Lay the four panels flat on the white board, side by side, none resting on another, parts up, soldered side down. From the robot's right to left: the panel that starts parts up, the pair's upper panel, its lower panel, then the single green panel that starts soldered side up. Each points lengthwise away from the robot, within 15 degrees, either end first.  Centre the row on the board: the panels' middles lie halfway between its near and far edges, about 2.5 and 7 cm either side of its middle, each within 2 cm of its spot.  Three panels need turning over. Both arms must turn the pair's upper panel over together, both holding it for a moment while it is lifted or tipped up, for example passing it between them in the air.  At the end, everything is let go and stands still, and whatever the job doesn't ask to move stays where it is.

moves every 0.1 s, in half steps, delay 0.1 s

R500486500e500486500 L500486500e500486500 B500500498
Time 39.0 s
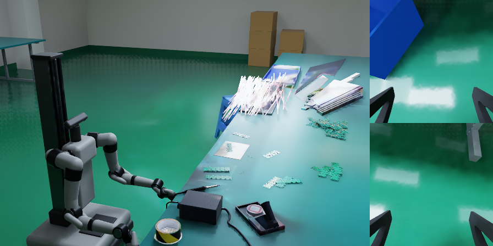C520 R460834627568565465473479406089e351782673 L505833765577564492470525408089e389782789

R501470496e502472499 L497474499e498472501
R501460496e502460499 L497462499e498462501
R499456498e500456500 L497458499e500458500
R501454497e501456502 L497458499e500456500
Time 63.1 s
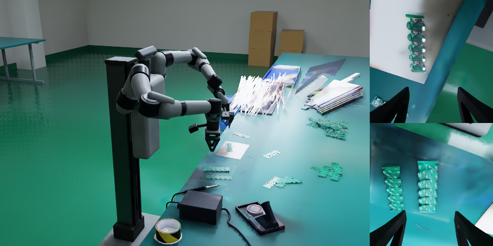C520 R532679650499600500504500600055e465611605 L551679718501600500400501501054e511595781

B513499499
B508499500
hold
hold
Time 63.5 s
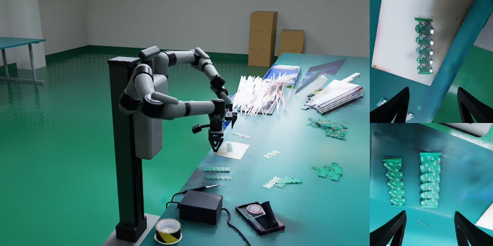C520 R535679649499600500504500600055e469611604 L555679717501600500400501501054e514595779

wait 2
L512512492
L524526483500504500500
L516552484
L505562490
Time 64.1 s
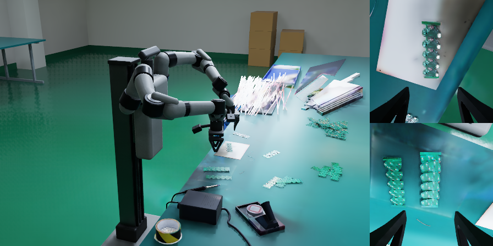C520 R535679649499600500504500600055e469611604 L558682715501600500400501502054e517597778

L499560496501504502500
L499548498
L501528497
L499524498
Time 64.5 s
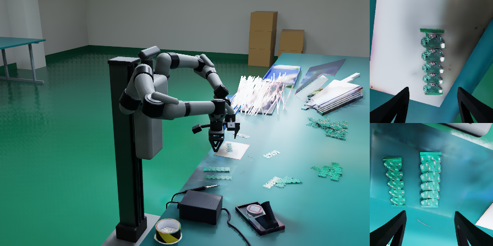C520 R535679649499600500504500600055e469611604 L559692714501600500400501504054e520603776

L502524499
L500524500
L498520501
L499516498
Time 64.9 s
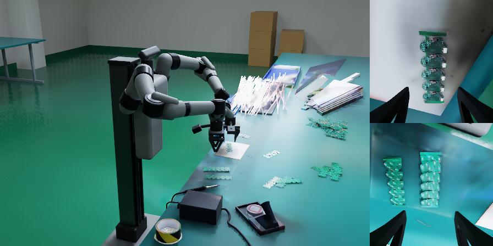C520 R535679649499600500504500600055e469611604 L559697714501600500400501504054e521606775

L500516500
L500516500
L498516501
L497510499
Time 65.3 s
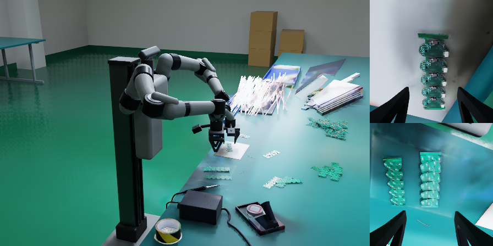C520 R535679649499600500504500600055e469611604 L559700714501600500400501504054e522607775

hold
hold
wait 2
L501508502
L501514504
